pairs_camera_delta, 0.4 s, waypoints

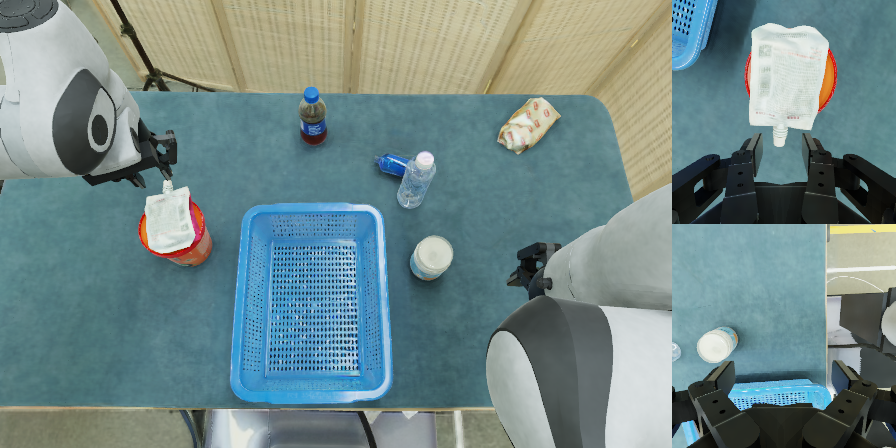R 232 119 527, -1 38 93, -6 92 -38, 85. L -312 -83 706, -2 37 93, -93 33 -16, 36. Camera 838, 1 -38 -93

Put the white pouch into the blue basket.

L: position x=-2 y=-10 z=+8 rotation rx=+0.0 ry=+1.4 rz=+2.1 grip=-1
